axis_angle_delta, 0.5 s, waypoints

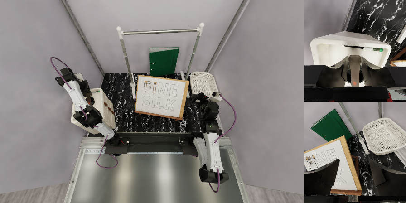R 256 -318 285, 98 -12 -14, -17 -89 -42, 85. L 306 510 267, 40 16 -90, 41 -91 1, 33. Camera -175 0 959, 51 2 -86, 0 -100 -2

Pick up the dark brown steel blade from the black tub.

right position: 0.0 0.0 0.0
left position: 0.0 -0.3 3.5; rotation: 0.60 -0.80 0.00 2.5; gripper: 0.0
